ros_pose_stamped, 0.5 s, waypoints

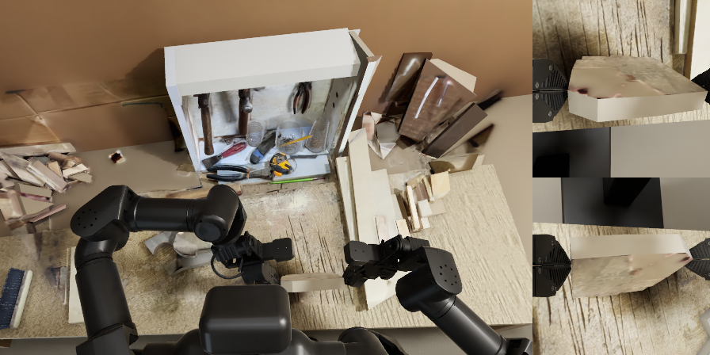R 228 -273 162, -7 36 -93, 100 -1 -8, 0. L 222 -71 155, -9 -35 -93, -100 1 9, 0. Camera -30 -35 1223, 48 -2 -88, -2 -100 1
right_pose: {position: {x: 0.2277, y: -0.2732, z: 0.1619}, orientation: {x: -0.704, y: -0.684, z: -0.104, w: 0.157}}
right_gripper: {position: 0.0000}
left_pose: {position: {x: 0.2220, y: -0.0712, z: 0.1552}, orientation: {x: 0.697, y: -0.694, z: 0.092, w: 0.158}}
left_gripper: {position: 0.0000}

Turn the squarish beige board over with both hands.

right_pose: {position: {x: 0.2159, y: -0.2661, z: 0.1642}, orientation: {x: -0.715, y: -0.664, z: -0.062, w: 0.208}}
left_pose: {position: {x: 0.2243, y: -0.0773, z: 0.1617}, orientation: {x: 0.694, y: -0.686, z: 0.051, w: 0.213}}
